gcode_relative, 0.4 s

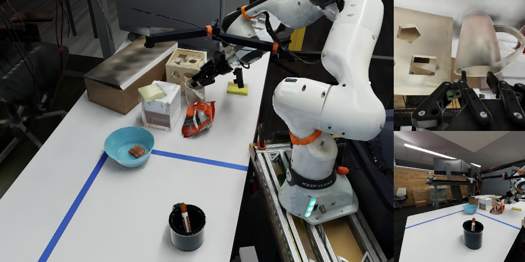R 609 241 115, 13 80 -58, -99 17 0, 43. Camera -671 390 987, 74 -9 -66, -12 -99 0

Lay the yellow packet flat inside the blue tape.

G91 G1 X7.8 Y-40.4 Z28.0 A1.4 B6.9 C0.5 S43.6
